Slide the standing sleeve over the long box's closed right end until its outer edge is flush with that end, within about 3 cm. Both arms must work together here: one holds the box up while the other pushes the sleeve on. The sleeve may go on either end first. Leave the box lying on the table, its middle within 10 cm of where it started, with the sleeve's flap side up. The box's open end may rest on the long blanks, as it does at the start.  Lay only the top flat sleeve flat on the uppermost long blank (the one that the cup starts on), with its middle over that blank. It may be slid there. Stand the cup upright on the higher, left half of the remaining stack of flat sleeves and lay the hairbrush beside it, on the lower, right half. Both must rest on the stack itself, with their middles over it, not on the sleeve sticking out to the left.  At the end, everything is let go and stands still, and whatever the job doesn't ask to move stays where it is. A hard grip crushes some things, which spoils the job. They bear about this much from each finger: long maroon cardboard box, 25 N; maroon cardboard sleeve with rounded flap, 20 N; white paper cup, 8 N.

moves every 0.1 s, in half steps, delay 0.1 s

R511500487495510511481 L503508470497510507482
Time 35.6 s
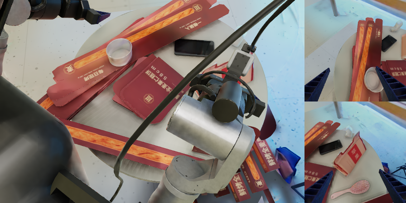C565 R546641328537560571589500454104e493634237 L455640393555559559574498433104e386635311

R521500475492520520481 L507516441495520511482
R518494484495514514489e549488506 L503512453496516508489e452492515
R518496484493514515500e560484498 L500514453497514510500e443488524
R521500475490520520500 L503518439498520514500
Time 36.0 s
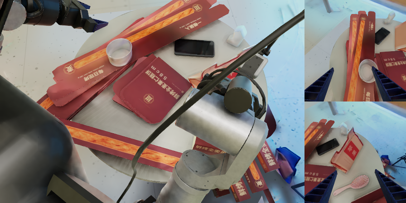C565 R549641324537567564583508444086e499633240 L456642384557563552567500426086e381634312

R520496483493516515500 L505514449496516508500
R520496483493514515500e550480504 L505512452496516508500e467488519
R523498474491520521500e563474502 L504518438495522514500e463486527
R520498480492514513500 L502514452498516511500
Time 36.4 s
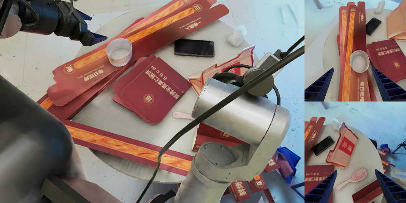C565 R553641320535576555573515434086e509629242 L457646373558569543557502418086e375633314

R520498483493514515500 L505512452497516510500
R521500475491520521500e592446463 L504518438494520512500
R522498479491516511500e576452462 L506512454496516508500e484490519
R520500480491514511500 L506510454499516508500e483488524
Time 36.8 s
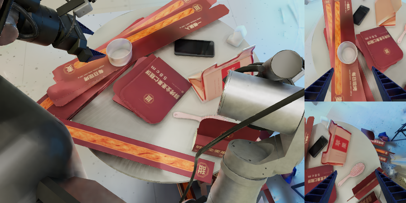C565 R557641315531583547562520424086e522622239 L458649362558575533547504412086e372631317

R518500477491518521500 L506514439497522512500
R522496479493516515500e549452479 L505510452496516508500
R522498479492516513500e542456482 L504510455497516507500
R521500475490518520500 L504516438497522512500e498490528
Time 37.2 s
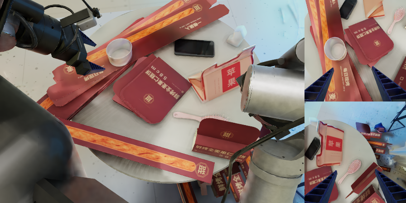C565 R560641311526588539551522417086e532613236 L459651352556579525536504407086e371630320

R520498480493514515500 L505512452497516510500e494486536
R520498480493516515500e529464492 L504510455497516510500
R520498473491522521500e535452490 L506516439495522511500
R522496479492516513500 L506510451496516508500
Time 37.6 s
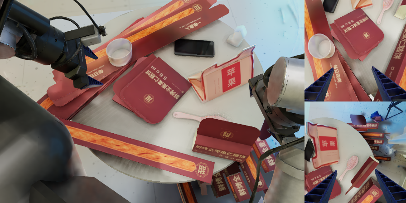C565 R563641307518593531537523410086e537606235 L460654342552584516523504403086e371628325

R519502482492514516500 L506510451497516510500e510486537
R520504476491520521500e523462498 L507514438495520511500e515482548
R519500479493518515500e522460489 L503512456499518508500
R518506480493516515500 L502514454497516510500
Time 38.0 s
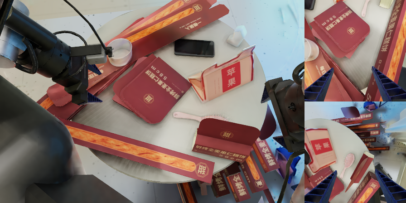C565 R567641302510597524523522405086e542599234 L461657330548587507511502401086e375626331

R518510477491520521500 L504518440497520512500e532490534
R516506481492516516500e516468498 L506512451496516508500e523482542
R516512481492516516500e516464495 L503512456497518510500
R521522475490520520500 L504516440497522512500
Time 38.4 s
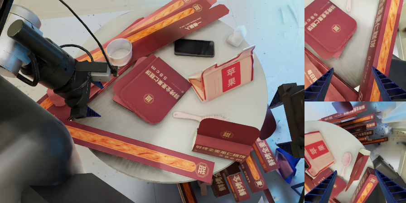C565 R570643299500598519509518402086e545594234 L461659321543590499499499400086e380625336

R516518481493516515500 L505512452497516510500e535488524
R511526485493514515500 L504512458496514508500e533480533
R508536484493516517500e507478507 L503514456499518508500
R509538481493518517500e509474506 L503514453497518510500
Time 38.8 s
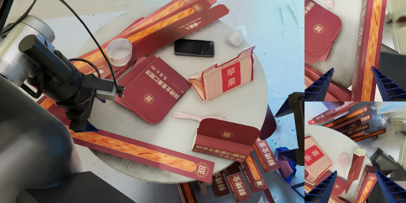C565 R572648295490598514496514401086e546591236 L462662310536593492487496401086e387623340

R513532481492514513500 L502510462497514510500e537484520
R507530490495510511500 L502508472499510506500e532476531
R504524495496508508500 L502506482501508504500
R504520495497506507500e505486506 L500506483498506504500
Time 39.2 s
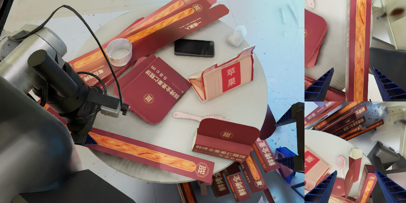C565 R574654292482598511486509401086e547589238 L463664303530594487479493403086e394621343

R502514496499506506500e505482504 L501504484500504503500e519478523
R507512490497506502500 L501504487500504503500e521470532
R505510496497504502500 L501504494501506502500
R503510498498502504500 L500504493
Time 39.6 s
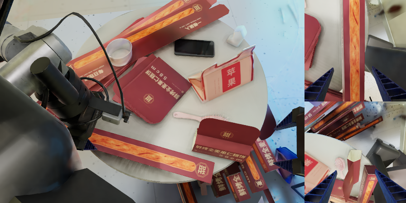C565 R574657291479597510482507402086e547587239 L463665300528595485476492403086e398617347

R502512499498502504500 L500504490500504503500e518476522
R502510496498504504500 L502504489e524470527
R499506498e504488499
R500502500e504488495
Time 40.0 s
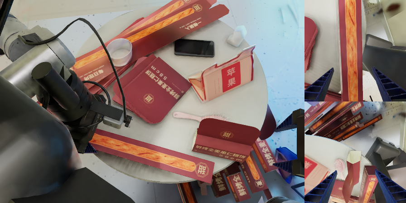C565 R575659291477597510480505402086e547587242 L463665298527595484474491404086e401614350

R505500496
hold
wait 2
L508528501504502499494
L518556502509502499494
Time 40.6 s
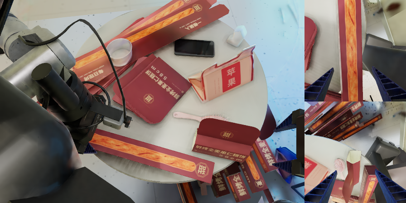C565 R575659291477597510480505402086e548586242 L464666298527595485474492404085e401614350

L512548496507500500490
L511546495507500500492
L516554495508502497500e513506491
L512552496509502499500e513504491
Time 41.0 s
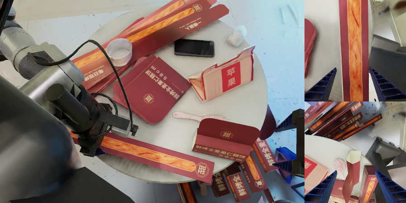C565 R575659291477597510480505402086e548585242 L467677298528595491473498404074e403616347

Re505486494 L510538500509500499500
Re505486494 L506518498504500499494
R503500493 L500506497500500500494
L500500497500500500487
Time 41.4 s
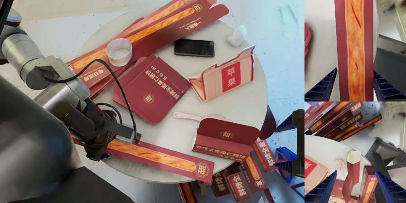C565 R575659290477597510480505402086e548584241 L469683298529596495473503404070e405617345

R497502500 L500500497500500500487
L499500498500500500487
L500500500500500500490
L500500500500500500491
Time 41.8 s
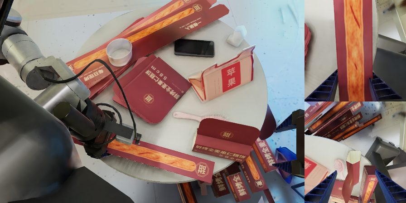C565 R575659290477597510480505402086e548584241 L469683298529596495473503404057e405617345

L500500500500500500494
L500500500500500500494
L500500500500500500504
hold
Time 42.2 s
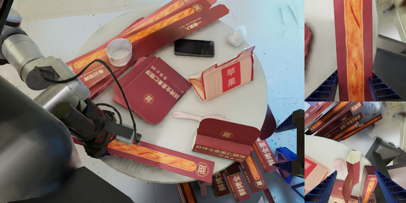C565 R575659290477597510480505402086e548584241 L469683298529596495473503404057e405617346

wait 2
L502476513500506500500
L503450528502512499500
R485526506504500505500 L496446540502512496500
R471552511505500511500 L480460537499510496500
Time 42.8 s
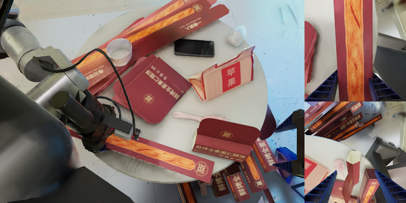C565 R575660291476597510480506402086e548584242 L468677301528596493468503405057e404614349

R461568511505500516500 L471468538498508497500
R477544506503502510500 L484478522498506497500
R479542508504502509500 L481480528498506497500
R471554511507500513500 L466478539496510498500
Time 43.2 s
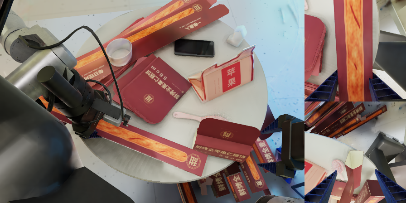C565 R570670293469594514479507402086e546590246 L463672307529595490463502407056e396608355

R463562514506500515500 L462478550498510497500
R474550512501502509500 L469484552498506497500
R480542507 L472490560498504497500
R484536505 L476494559
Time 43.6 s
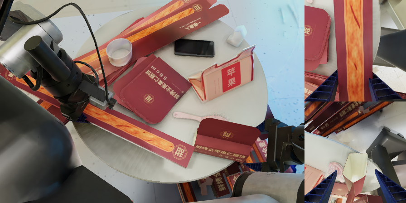C565 R564681295463591517479509403086e543594254 L456669317530594486457501410056e383599360

R484520495496506505494 L478498562499500498500
R485508486494514509494 L481498566497502500500
R488502484494516509487e503508473 L482500567
R486500478493518510490e504510465 L492500540
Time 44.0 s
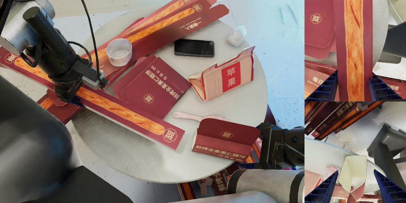C565 R562684294460590517472506404079e542595255 L451668330530594484455499411056e373591362

R482500476491520511494 L499500513
R487502485496512508487
R494502495500502503494
R497500500501500502491
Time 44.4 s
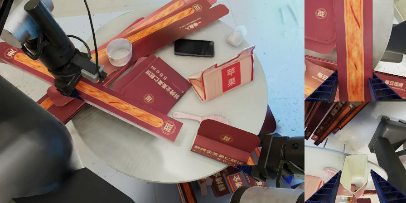C565 R560684291458589518462500408065e542597249 L450669333530594485455500411056e370589362

R496500498500500500493
R496500501498500501494
R497500500500498500494e499498506
R496470501500500500504
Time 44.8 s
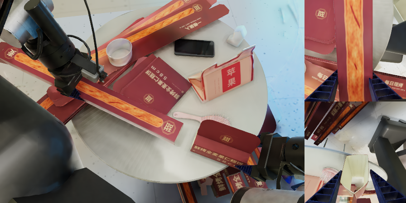C565 R559684291457589518462500408064e542597248 L450669333530594485455500411056e370589362

R496442495
R498454497
R483468487501500502500
R473468480500504503500
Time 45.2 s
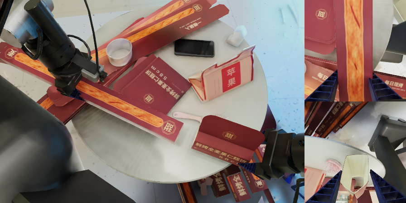C565 R559676290457589518461500408064e544595239 L450668333530594485455500411056e370589362

R478470476500504500500
R477478482
R480484482500502500500
R482488486
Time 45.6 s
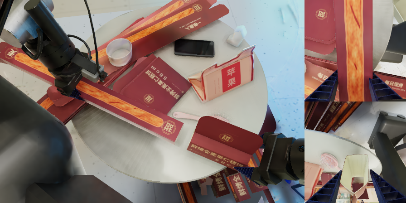C565 R554670286457588520458500409064e545593228 L450668333530594485455500411056e370589362

R485490489500502500500
R487492489
R489494491500502500500
R490494493
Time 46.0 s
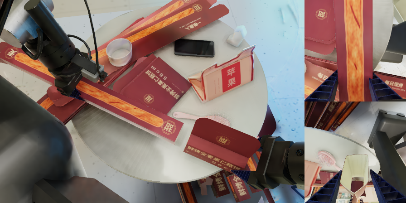C565 R552668284458588520457500410064e544591223 L450668333530594485455500411056e370589362

R490494493
R491494494500502500500
R493494493
R495496496
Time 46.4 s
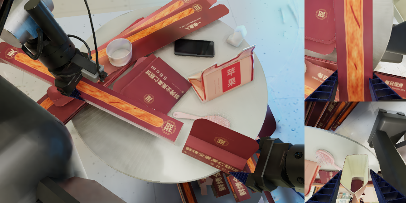C565 R550667283458588521456500410064e544590220 L450668333530594485455500411056e370589362

hold
hold
hold
R495500504
R492500506499502498500
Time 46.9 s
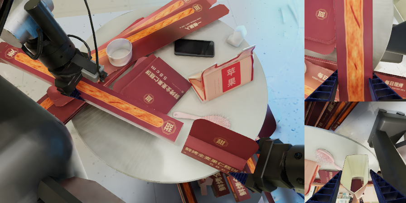C565 R550667283458588521456500410064e544590219 L450668333530594485455500411056e370589362

R489500505
R494500502
R495500504498502501500
R494500505
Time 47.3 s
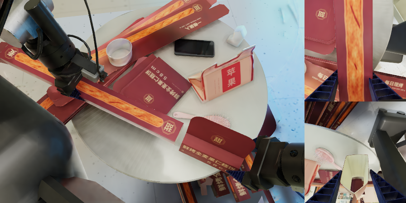C565 R549667284459589521454500411064e544590218 L450668333530594485455500411056e370589362

R490500507
R492500506
R491502504
R489502505498502501500
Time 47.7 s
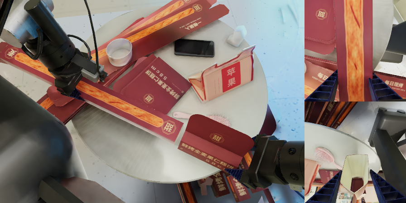C565 R548667285459589521454499411064e544590219 L450668333530594485455500411056e370589362

R487502507
R491502504
R491502504
R488502504
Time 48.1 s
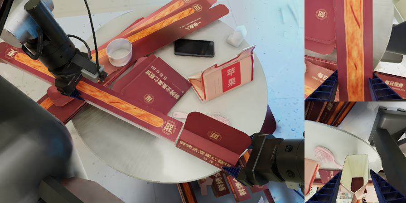C565 R546667286459589521453499412064e543590219 L450668333530594485455500411056e370589362

R486502505
R491502501
R491502501
R490502503
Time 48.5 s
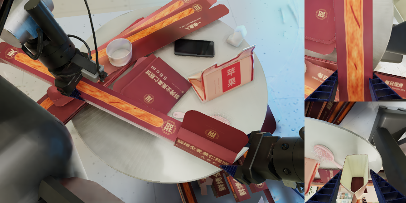C565 R545667287459589521453499412064e543590218 L450668333530594485455500411056e370589362

R488502504
R491502501
R490502503
R488502504
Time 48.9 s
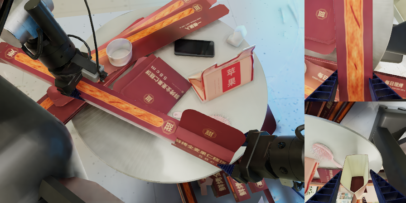C565 R543667287459589521453499412064e543590218 L450668333530594485455500411056e370589362

R486502505
R491502501
R496502501
R497502500
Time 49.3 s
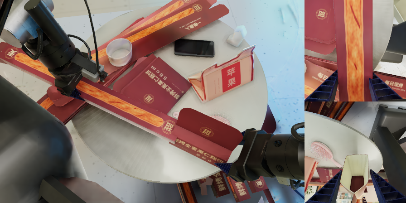C565 R542666288459589521453499412064e543591218 L450668333530594485455500411056e370589362

R497502500
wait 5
R472502513
R445502527
R447500526
R449500525
